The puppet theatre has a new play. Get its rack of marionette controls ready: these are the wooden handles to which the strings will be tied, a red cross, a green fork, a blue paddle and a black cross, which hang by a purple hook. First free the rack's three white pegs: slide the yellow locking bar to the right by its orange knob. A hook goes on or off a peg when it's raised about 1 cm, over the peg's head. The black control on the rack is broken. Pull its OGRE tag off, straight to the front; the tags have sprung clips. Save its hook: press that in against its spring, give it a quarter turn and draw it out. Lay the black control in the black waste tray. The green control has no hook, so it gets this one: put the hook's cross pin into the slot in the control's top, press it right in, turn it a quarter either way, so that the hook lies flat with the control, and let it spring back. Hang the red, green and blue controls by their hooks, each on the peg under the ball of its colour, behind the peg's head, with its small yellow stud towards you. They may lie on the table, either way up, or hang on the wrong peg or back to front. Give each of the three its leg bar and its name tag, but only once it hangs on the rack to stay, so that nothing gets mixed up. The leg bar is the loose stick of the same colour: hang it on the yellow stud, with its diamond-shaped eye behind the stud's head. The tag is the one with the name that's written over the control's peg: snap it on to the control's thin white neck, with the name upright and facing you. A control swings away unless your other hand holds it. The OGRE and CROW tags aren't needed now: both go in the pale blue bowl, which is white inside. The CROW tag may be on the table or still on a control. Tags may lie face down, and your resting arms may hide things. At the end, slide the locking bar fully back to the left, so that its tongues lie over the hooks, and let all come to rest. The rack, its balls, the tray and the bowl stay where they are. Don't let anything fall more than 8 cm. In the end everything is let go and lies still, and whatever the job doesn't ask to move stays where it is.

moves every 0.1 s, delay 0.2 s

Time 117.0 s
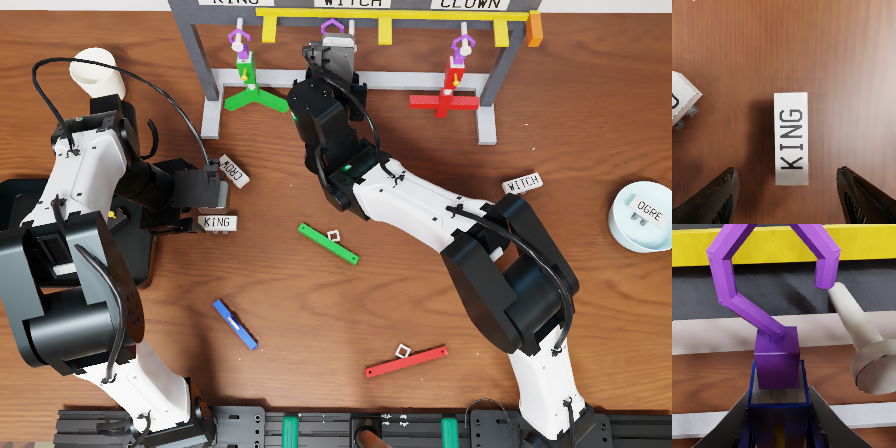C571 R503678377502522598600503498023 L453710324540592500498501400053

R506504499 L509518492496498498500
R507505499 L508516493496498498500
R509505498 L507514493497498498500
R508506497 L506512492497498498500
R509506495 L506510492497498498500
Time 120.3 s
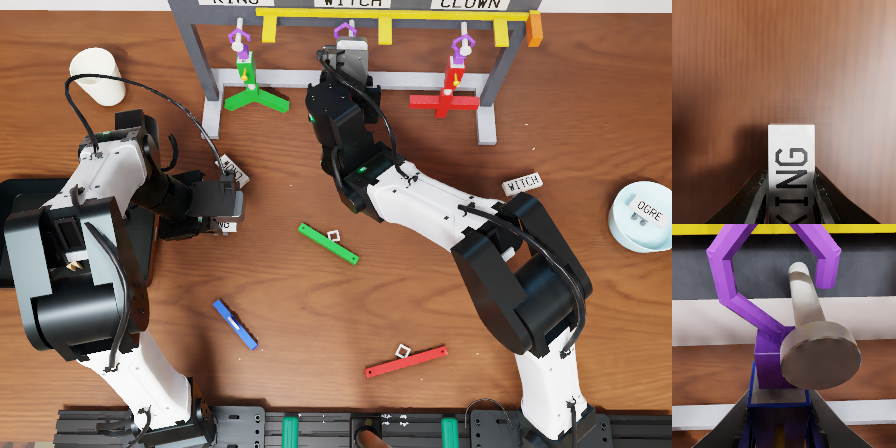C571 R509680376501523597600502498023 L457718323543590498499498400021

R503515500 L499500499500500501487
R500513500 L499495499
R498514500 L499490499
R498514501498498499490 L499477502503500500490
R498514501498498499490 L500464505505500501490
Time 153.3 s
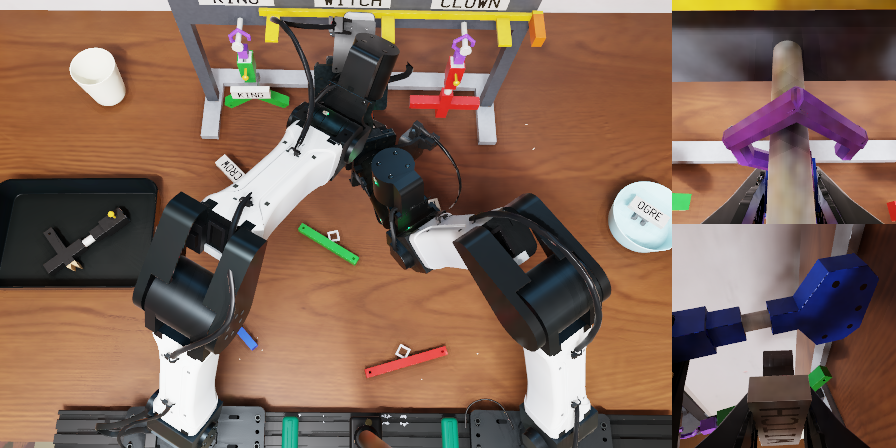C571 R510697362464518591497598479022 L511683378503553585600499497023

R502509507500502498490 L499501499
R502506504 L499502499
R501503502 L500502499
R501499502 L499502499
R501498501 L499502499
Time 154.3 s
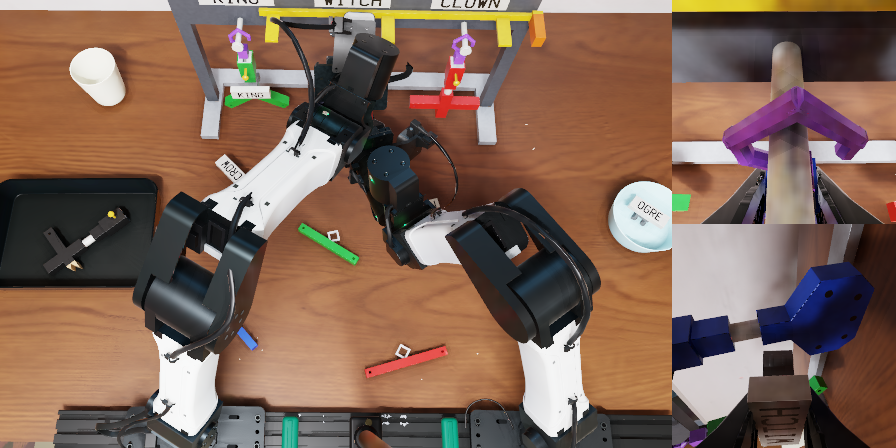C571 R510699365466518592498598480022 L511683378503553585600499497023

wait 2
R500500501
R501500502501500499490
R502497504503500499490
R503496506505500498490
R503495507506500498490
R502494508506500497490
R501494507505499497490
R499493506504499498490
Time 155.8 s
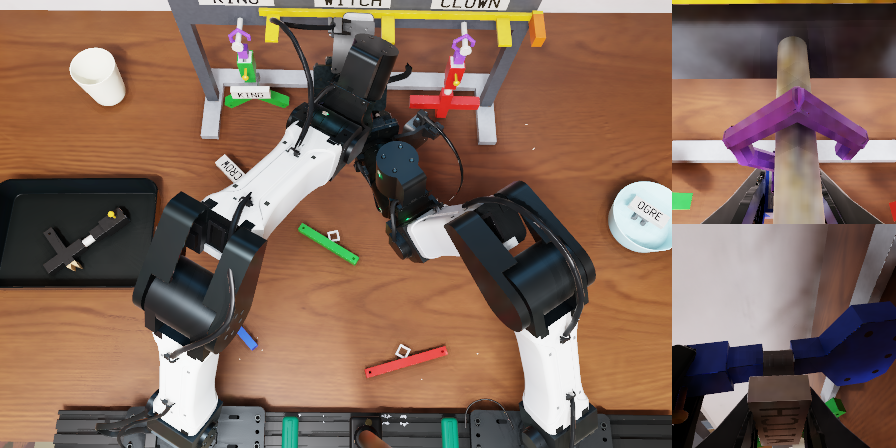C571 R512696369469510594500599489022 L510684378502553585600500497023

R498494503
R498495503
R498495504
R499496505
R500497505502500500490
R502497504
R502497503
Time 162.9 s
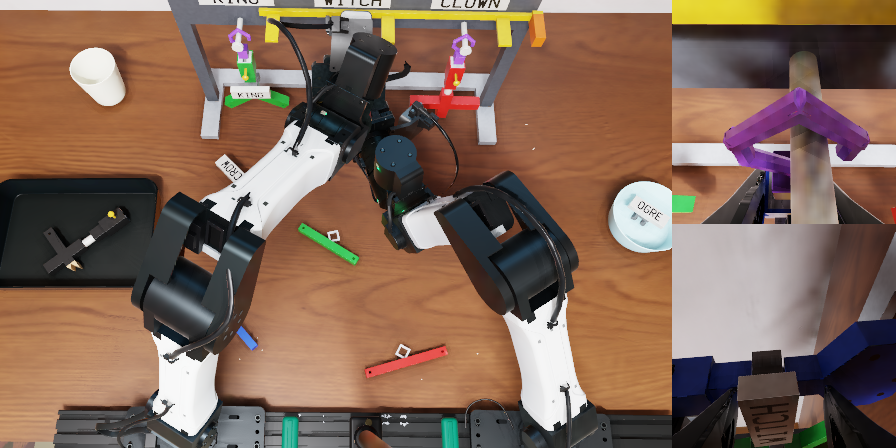C571 R511695373467503594500600497043 L510685377501555584600501498029

R507507454487496498500 L496490510504498498500
R505510453481494498500 L492488507504497498500
R505517453477493498500 L492487501503497499500
R504521454474492499500 L493482489502497499500
R504523455473491500500 L492476481503497499500
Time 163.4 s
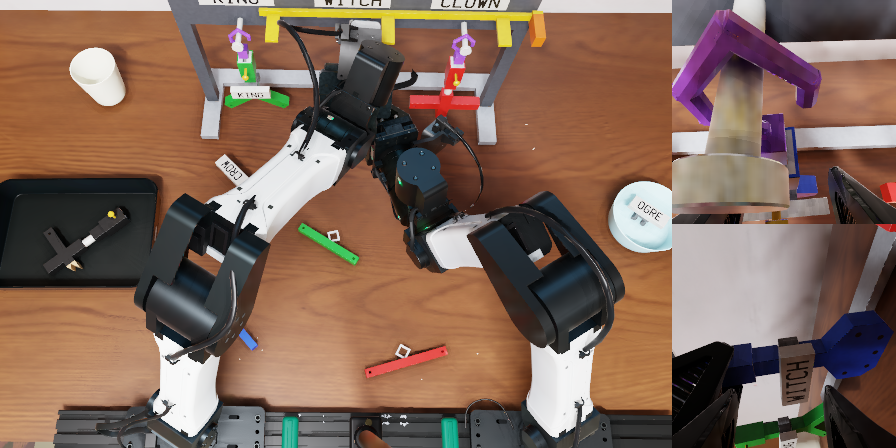C571 R520692362470516594502599484043 L513686375504556583600500494044

R505522457474491501505 L492467479504497498500
R504522458474491502505 L495462480506497497500
R503524458473490501500 L495468488506496497500
R503525458472490501500 L494477495505495498500
R502521462473490502500 L493484499503495498500
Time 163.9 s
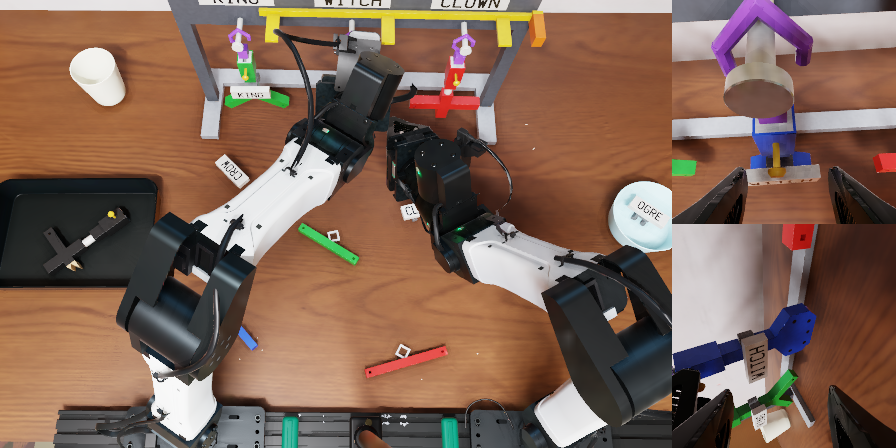C571 R527695350467547582506588453047 L512682368505556582600501493044

R499514467474490504500 L493486500503495498500
R497508472476490504505 L494485501504496498500
R497508472476490504505 L494484501504496498500
R497509473476490504500 L495485501503496498500
R498509474476490503500 L496486501503497498500
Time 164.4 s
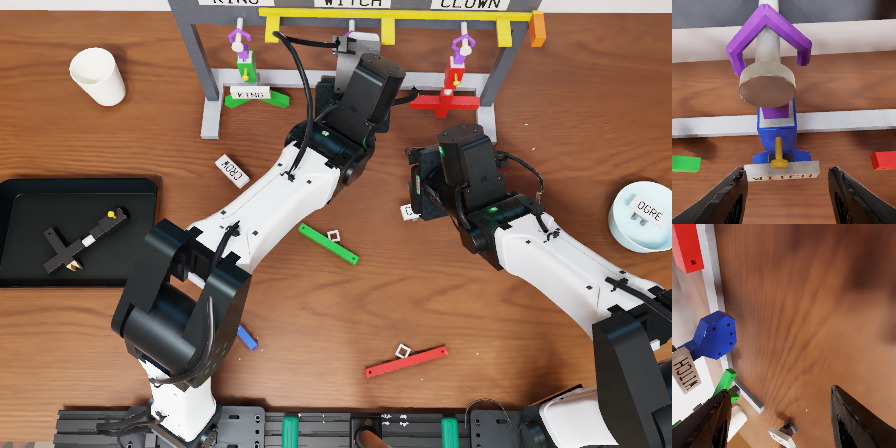C571 R535700341465573559510565425052 L511681367503556583600502495044

R498510476475490503500 L498491501
R499514477474489502500 L500495501
R499520478473489502500 L501498501
R499520478474489502500 L501498501
R494517482481491503500 L501498501
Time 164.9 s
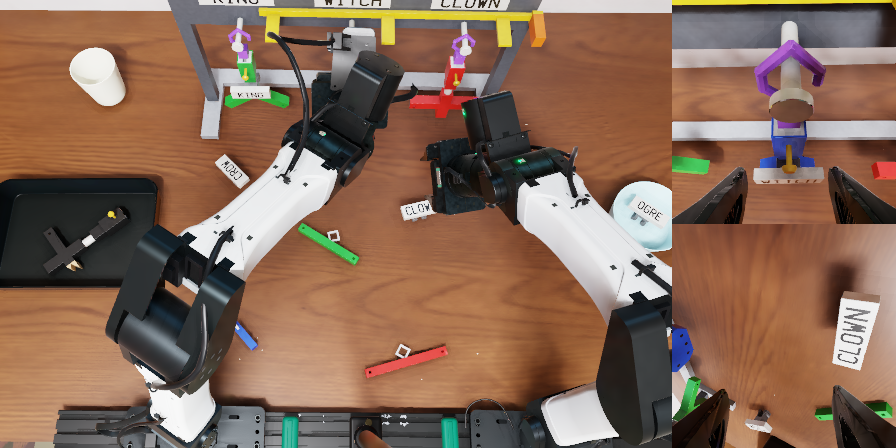C571 R541700335464588531514538409052 L510678367502554584600500498044

R494515484483491503500 L501498501
R495515483482492503500 L501498501
R497516483481492502500 L501498501
R494516484485493502500 L501498501
R493515485485493503500 L501498501
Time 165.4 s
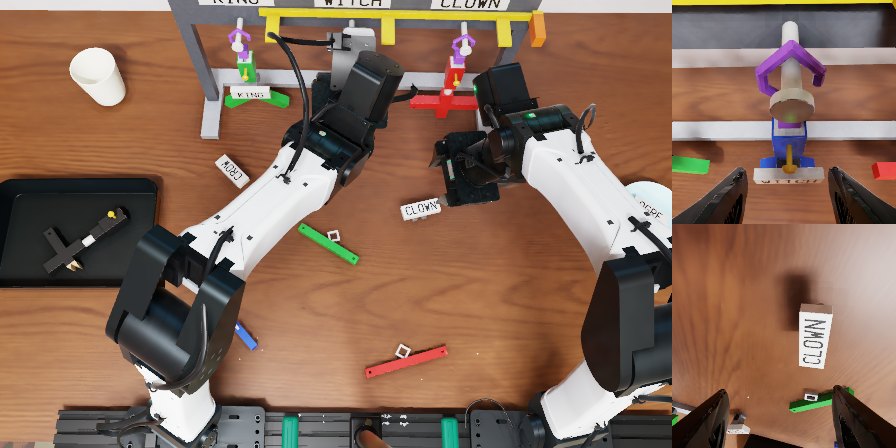C571 R544701334463592511518519404052 L510678367502554584600500498044

R495515484482494503500 L501498501
R497516486481494502500 L501498501
R495516487484494502500
R491514486489495503500
R489512485491496503500
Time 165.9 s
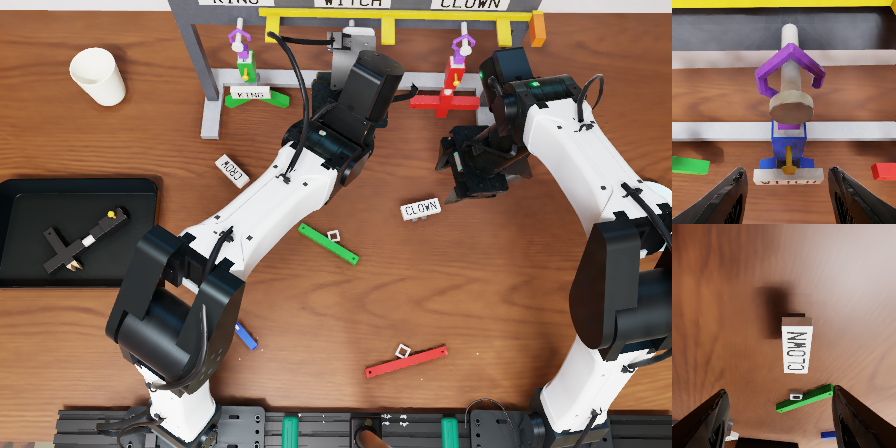C571 R547702334463593497521506402052 L510678368502554584600500498044

R489511484492496503500
R489512484492497503500
R489512484491497503500
R490511486492497502500
R493509489495498501500
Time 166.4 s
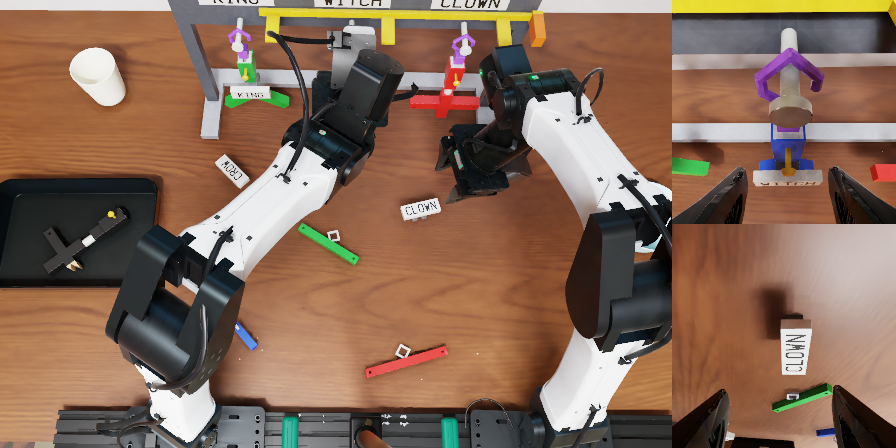C571 R546703333462592494522503403052 L510677368502554584600500498044

R495505493498498501500
R497503494
R499503494
R500502496
R500501498
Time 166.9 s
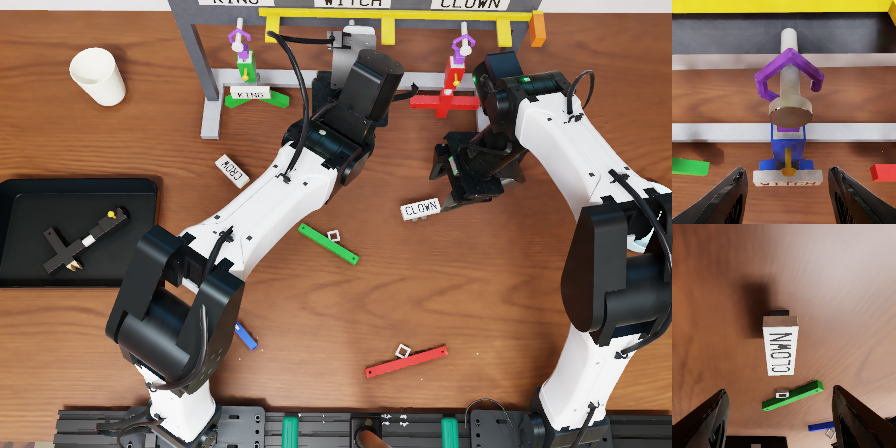C571 R545705331461591490524500403052 L510677368502554584600500498044

hold
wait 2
R499504499
R498508499
R495515499500502500500
R493518501
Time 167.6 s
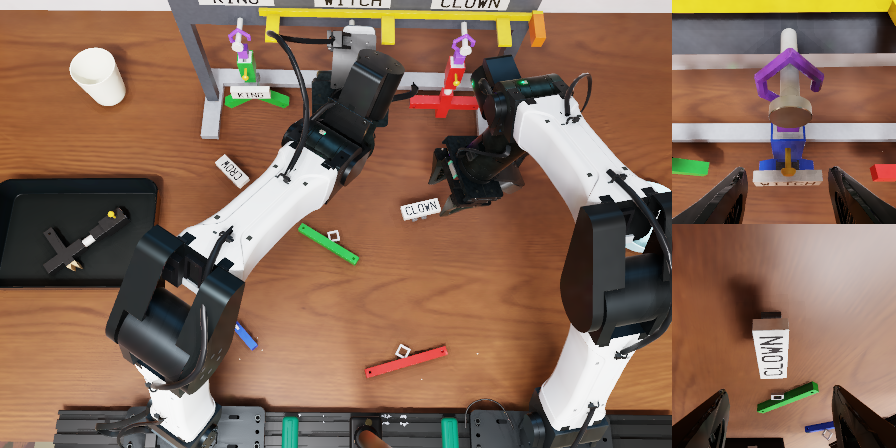C571 R544706329461591488525498403052 L510677368502554584600500498044

R494517499
R495515500500503500500
R495514501500503500500
R495513501499503500500
R496512501498503500500
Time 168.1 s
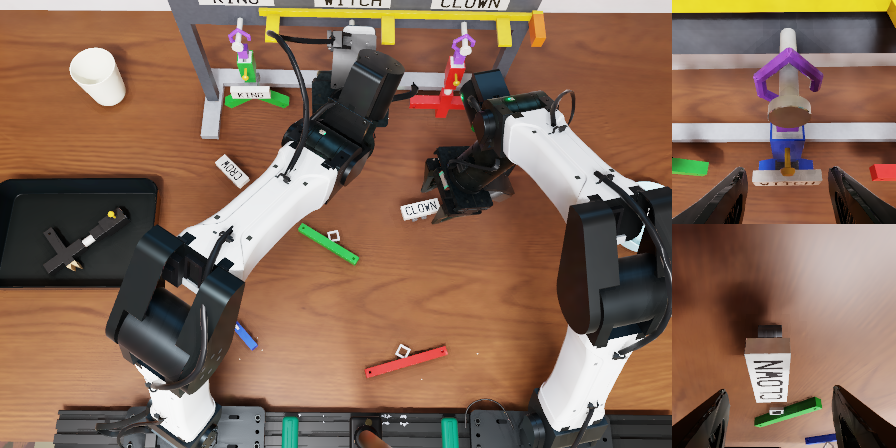C571 R542712329461591490525501403052 L510677368502554584600500498044

R496512502499503500500
R496512502
R495511502
R496510503
R498509502
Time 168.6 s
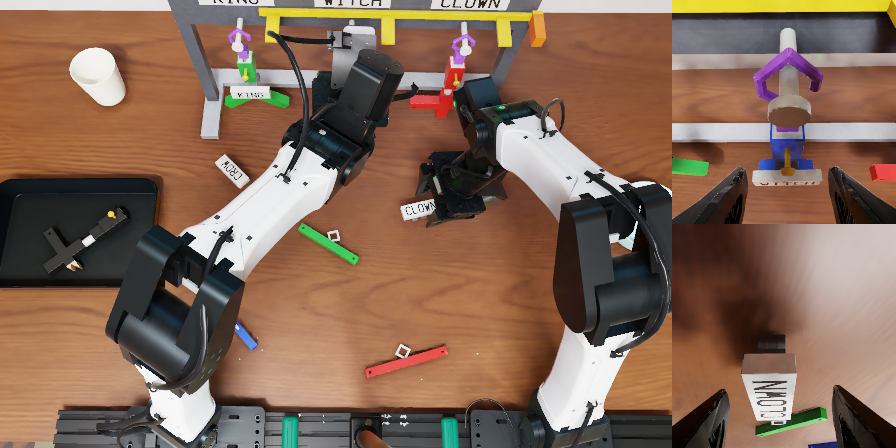C571 R540715329460591491525501403052 L510677368502554584600500498044

R499507502
R500505502
R500504502
R500504502
R499504502
R500504502
R500502501
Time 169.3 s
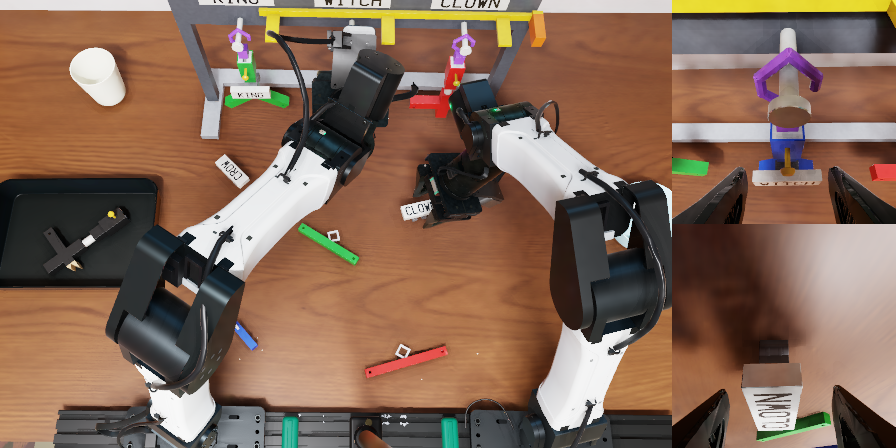C571 R540717329460591491523500403052 L510677368502554584600500498044

hold
hold
hold
R500499501500500500460
R500500501500500500460
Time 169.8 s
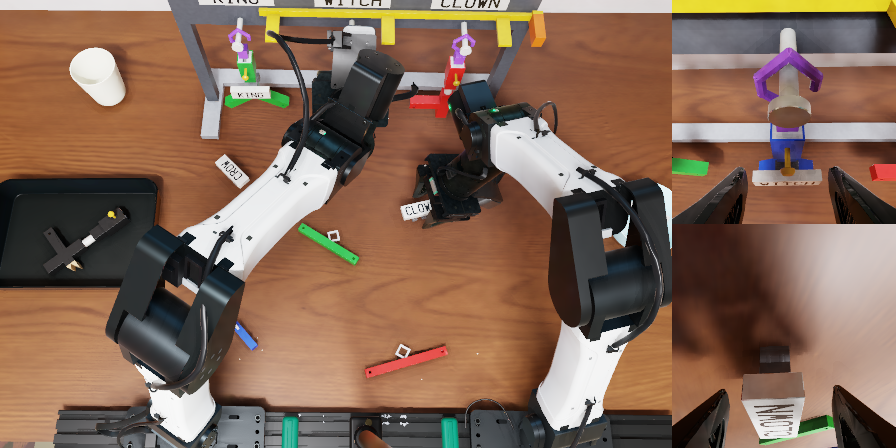C571 R540718329461591490522499403052 L510677368502554584600500498044

R500499501500500500476
R500499501500500500486
R500499501500500500486
R500500501500500500486
hold
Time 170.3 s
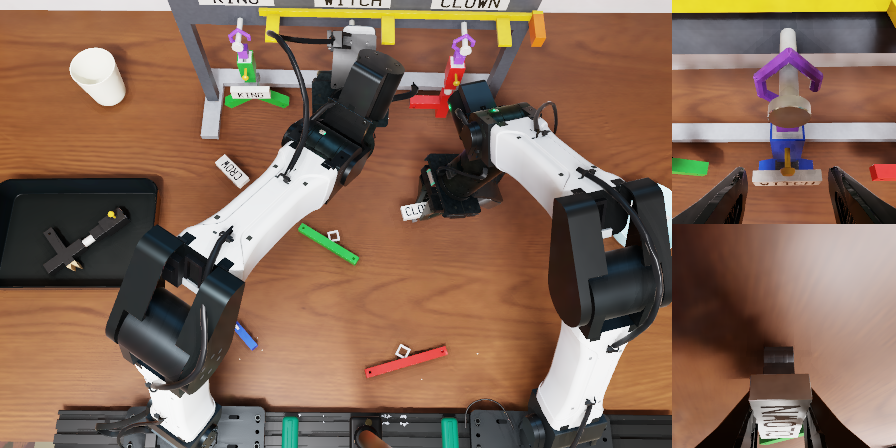C571 R540718329460591490522499403022 L510677368502554584600500498044

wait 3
R500495501
R500491501
R500480503502500500490
R500470505504500501490
R501467509511501501490
R503467512517502502490
R506470513522503502490
R509480508523504502490
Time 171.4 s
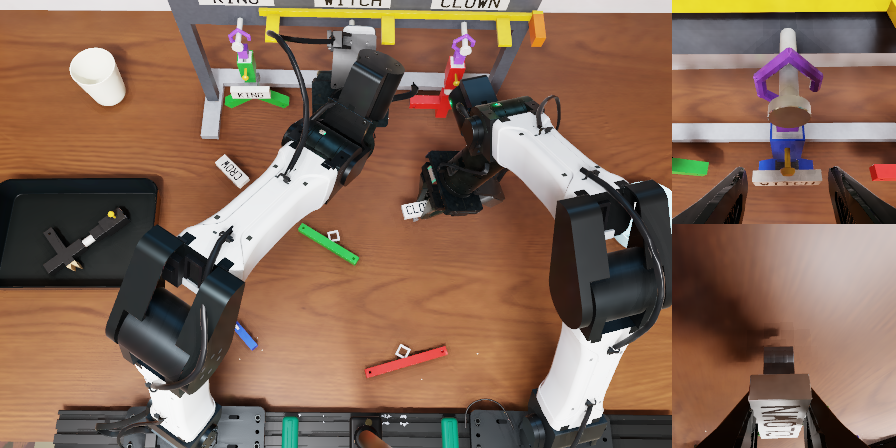C571 R539712331459591494522504403022 L510677368502554584600500498044

R512489505522506501490
R514492504521507500490
R515491505521507500490
R516491506522507499490
R516491506522507499490
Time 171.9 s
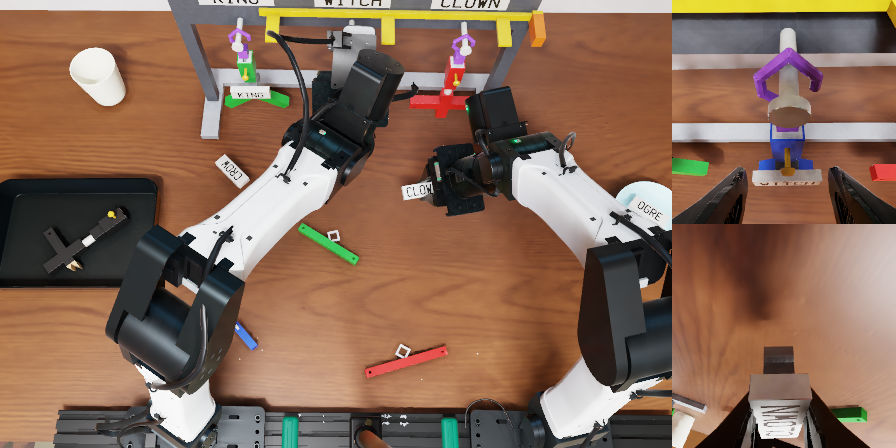C571 R539709336454585526517537409022 L510677368502554584600500498044

R516492506522507499490
R517493506522508500490 L508500499
R517493505521508500490 L515500499
R517494504519508500490 L530500498500502500500
R516494504517507499490 L540505497
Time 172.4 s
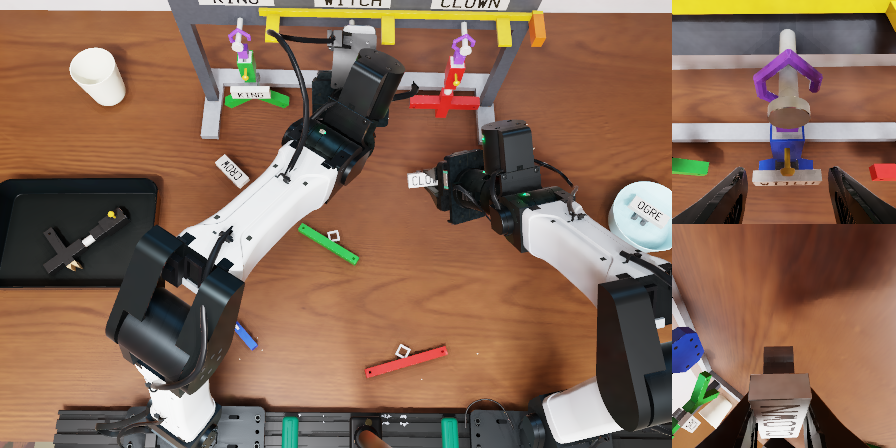C571 R542708341453570555509565425022 L512676368503553584600499497044

R515493503515507499490 L539510497499501502500
R514493503514506499490 L538510498
R514494503514506499490 L537508499500499502500
R514496503514506500490 L538506499
R513502501508506499490 L526508499
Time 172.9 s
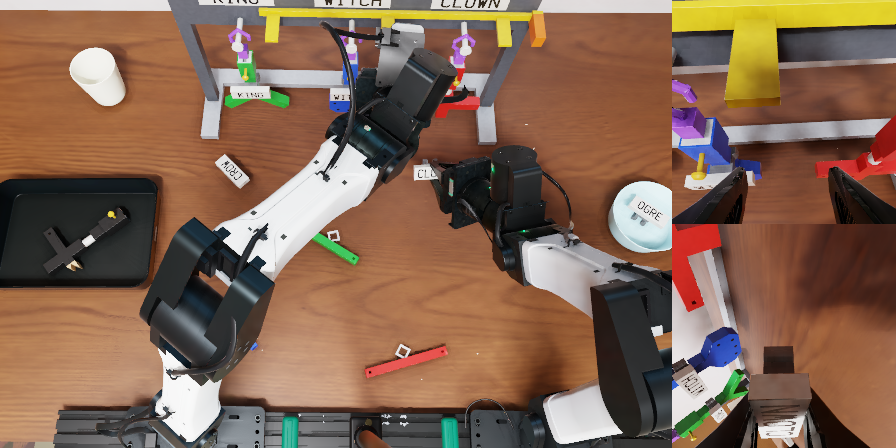C571 R544705344454553572504581442022 L529675367508554584600499491044

R513507499506506499490 L522508499500498501500
R513503501508506499490 L520508500
R512502501508506499490 L522508501500498502500
R512504499506505499490 L521510499
R512503499505505499490 L517511499
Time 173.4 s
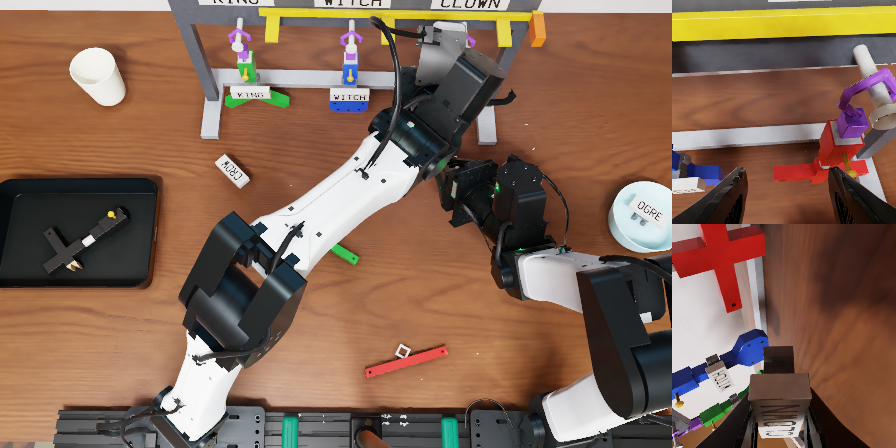C571 R545704346456541580501589455022 L541674366510553584599498490044

R511503499504505499490 L512511500500498502500
R511502500505505499490 L509510501
R512501501506505499490 L508511500
R512502500506505499490 L509511500500499503500
R512502500507505499490 L509512499500499503500
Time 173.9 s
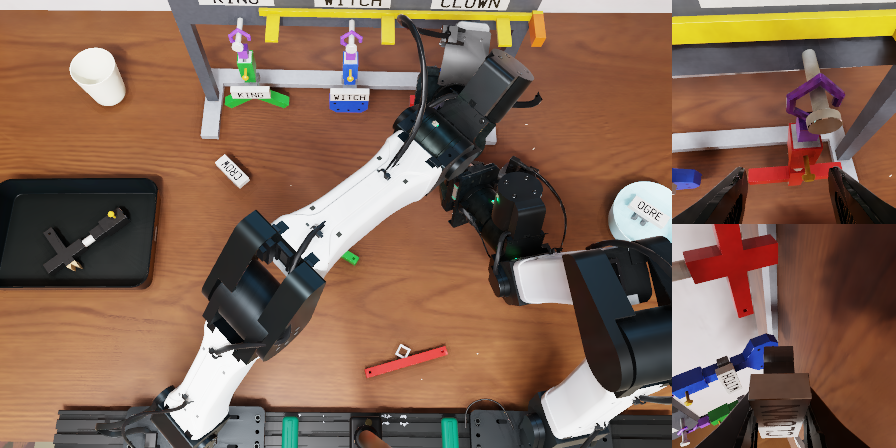C571 R546704347457533584499593463022 L546673366510553584599498489044

R512501500507505499490 L509512499500499503500
R512502499504505499490 L506513499500498503500
R511502498501505498490 L504513500499498503500
R510500498501504498490 L501513500499498503500
R509499498501504498490 L501512501500498503500
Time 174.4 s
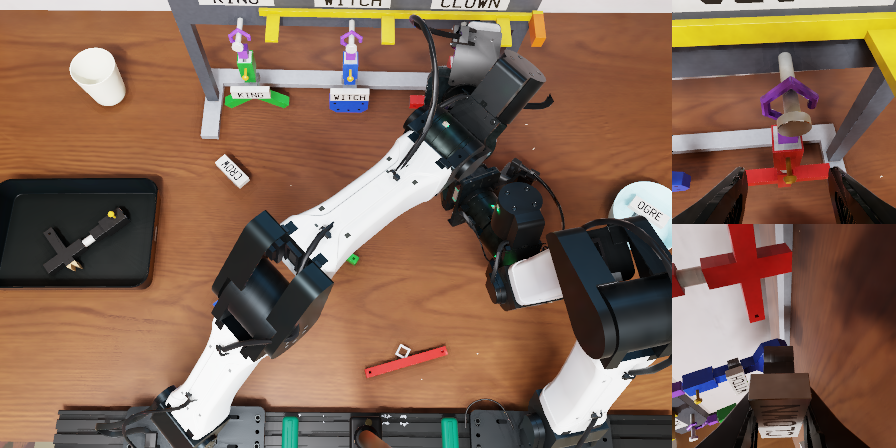C571 R547705348458526587497595470022 L549673366511553584599498488044

R509499498501503498490 L501512501500498503500
R509499498501503499490 L501512500500498503500
R507497499502503499490 L501511500
R504497499 L500506500
R502498500 L499502500
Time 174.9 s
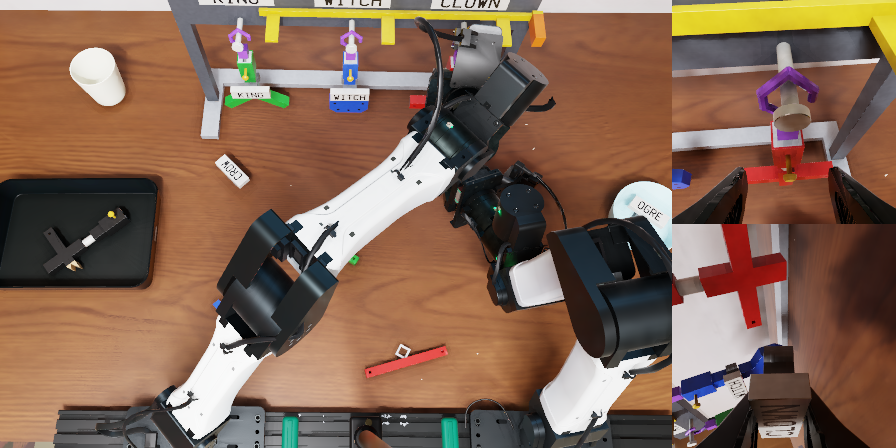C571 R549705348461527588497595470022 L550676366509554584599500490044

R501498500
R500498500
R499498500
R500498500
hold
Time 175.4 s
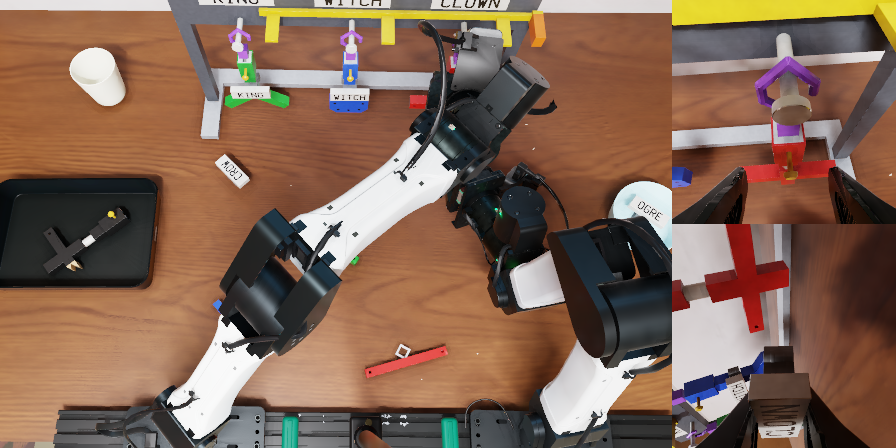C571 R549705347462526589497596471022 L550676366508553584600501490044

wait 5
L500504503
L501506507
L502512515
L502517523499500499500
L504514526
L500511528
